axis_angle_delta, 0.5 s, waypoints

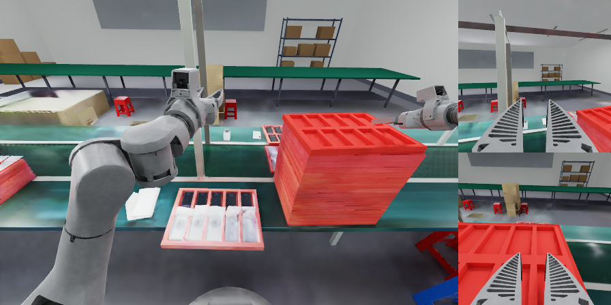R 590 -616 494, 87 5 -49, 6 -100 1, 47. L 454 71 645, 98 -21 0, -21 -98 0, 47. Base. Camera -109 25 806, 83 -2 -56, -1 -100 1

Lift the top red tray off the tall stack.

right position: -0.5 0.3 -4.1; rotation: 0.20 0.92 0.32 0.9; gripper: 4.8
left position: 0.0 0.0 0.0; rotation: -0.25 0.66 -0.71 0.1; gripper: 4.8
base: 0.0 0.0 0.0
